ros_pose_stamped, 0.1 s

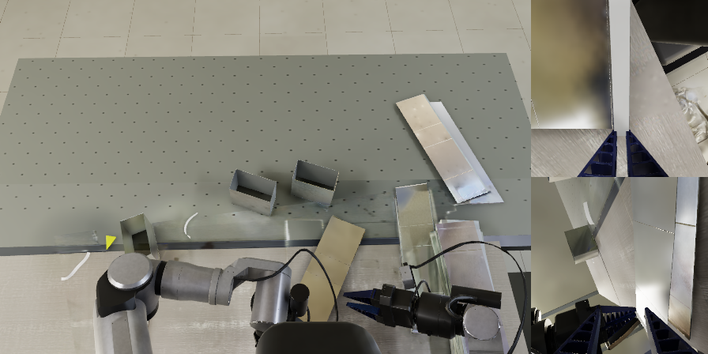R 279 -161 110, 33 85 -41, -34 -29 -89, 41. L 211 21 52, -15 -6 -99, -88 46 11, 10. Camera 62 36 1174, 46 0 -89, -1 -100 0
right_pose: {position: {x: 0.2789, y: -0.1605, z: 0.1104}, orientation: {x: -0.803, y: 0.243, z: -0.043, w: 0.542}}
right_gripper: {position: 0.0407}
left_pose: {position: {x: 0.2107, y: 0.0207, z: 0.0516}, orientation: {x: 0.521, y: -0.850, z: -0.014, w: 0.078}}
left_gripper: {position: 0.0101}

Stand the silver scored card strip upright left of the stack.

right_pose: {position: {x: 0.2785, y: -0.1606, z: 0.1084}, orientation: {x: -0.804, y: 0.243, z: -0.046, w: 0.540}}
right_gripper: {position: 0.0404}
left_pose: {position: {x: 0.2139, y: 0.0211, z: 0.0600}, orientation: {x: 0.526, y: -0.842, z: -0.001, w: 0.122}}
left_gripper: {position: 0.0000}
